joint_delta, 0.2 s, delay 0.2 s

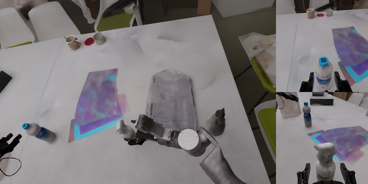R joints 4 51 -24 -121 34 21 34, 354 -25 192, 30 89 -34, 95 -32 0, 70. L joints -45 125 90 -116 -88 -21 -16, 344 514 228, 90 -13 -41, -14 -99 0, 45. Camera 127 -216 853, 51 21 -83, 2 -97 -23

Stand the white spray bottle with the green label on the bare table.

R472531531488519485507501 L500500500500500500500501
